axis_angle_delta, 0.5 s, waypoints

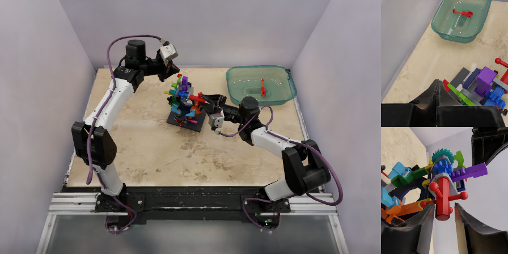R 358 -40 246, 31 95 0, 38 -13 92, 31. L 468 65 307, 45 -84 -29, -89 -41 -19, 0. Camera -155 12 954, 48 0 -87, 0 -100 0

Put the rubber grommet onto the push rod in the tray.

right position: -0.8 -4.0 -0.4; rotation: -0.06 0.94 -0.35 2.4; gripper: 3.2
left position: 0.0 0.0 0.0; rotation: -0.49 -0.75 -0.45 0.1
